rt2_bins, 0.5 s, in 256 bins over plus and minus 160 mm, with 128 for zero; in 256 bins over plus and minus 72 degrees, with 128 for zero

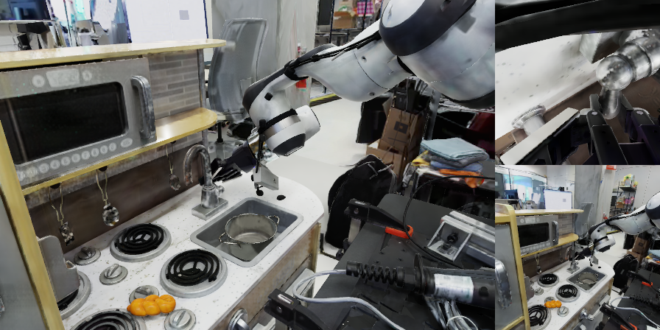R 811 -197 53, 69 46 -56, -12 83 54, 22. Camera 202 393 471, 56 -72 -40, -79 -62 0

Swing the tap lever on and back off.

0 106 127 150 104 115 148 255
